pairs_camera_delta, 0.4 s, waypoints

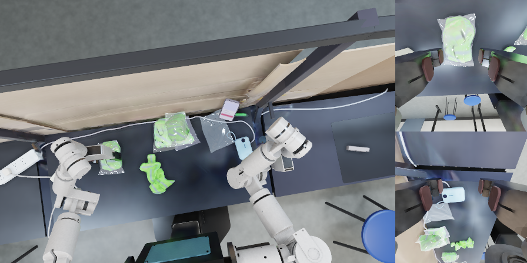R 320 98 1317, -2 10 99, 14 99 -10, 101. L -433 133 1345, 2 20 98, 100 -9 0, 102. Camera 1446, 0 -8 -100

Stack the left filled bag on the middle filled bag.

R: position x=+1 y=-2 z=-1 rotation rx=+0.1 ry=+0.1 rz=+0.0 | L: position x=-2 y=-3 z=+21 rotation rx=+0.2 ry=+0.3 rz=+0.9
